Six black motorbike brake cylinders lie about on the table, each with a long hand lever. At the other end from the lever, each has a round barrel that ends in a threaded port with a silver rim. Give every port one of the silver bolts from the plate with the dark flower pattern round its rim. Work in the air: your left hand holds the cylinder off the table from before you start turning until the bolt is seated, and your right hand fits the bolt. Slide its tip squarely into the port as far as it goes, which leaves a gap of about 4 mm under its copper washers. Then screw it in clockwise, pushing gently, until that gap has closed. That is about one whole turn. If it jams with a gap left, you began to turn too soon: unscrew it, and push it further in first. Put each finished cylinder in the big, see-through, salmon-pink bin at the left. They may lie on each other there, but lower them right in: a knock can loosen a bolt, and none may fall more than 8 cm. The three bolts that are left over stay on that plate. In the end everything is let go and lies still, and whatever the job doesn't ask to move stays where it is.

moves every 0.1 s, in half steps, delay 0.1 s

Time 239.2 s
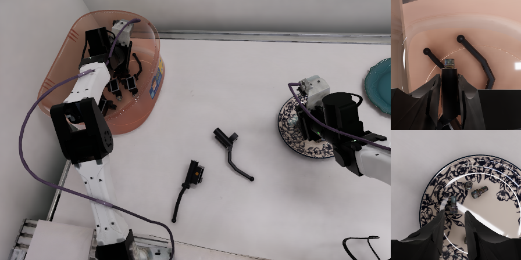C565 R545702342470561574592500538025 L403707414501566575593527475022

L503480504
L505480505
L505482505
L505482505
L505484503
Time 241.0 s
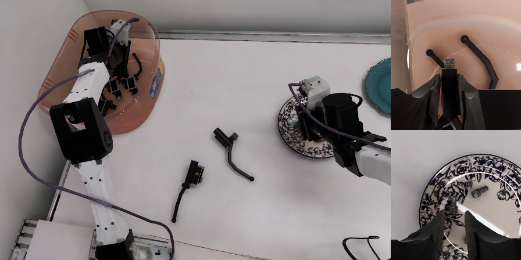C565 R545702342470560574593500538026 L402705414500566575593528476022

L502496500500500500523
L502508498
L503524495
L503534491491500497500
L503536491491500497500
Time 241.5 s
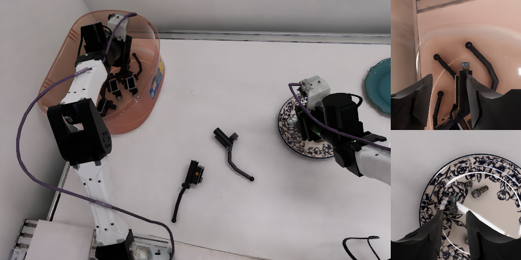C565 R545702342470560574593501538029 L402700415500563578593529477045

R500514502 L506514479491500497500
R498528502498500498500 L510492466494500499500
R497540505 L511464459496500499500
R497544505 L513436457502500500500
R495534505 L508404474513500502500
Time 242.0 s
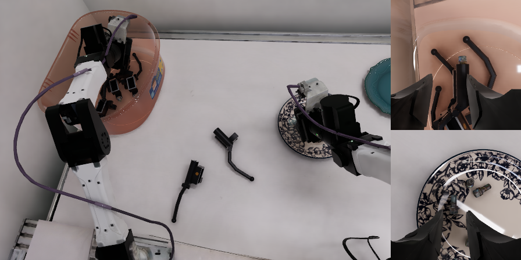C565 R545708342470563572593501538029 L402698412500564577593529476045

R495522507 L504398487517500503500
R494512509 L501410496519500503500
R494510509 L500422502519500503500
R495510507 L501426504519500503500
R495514505 L499420508523500502500
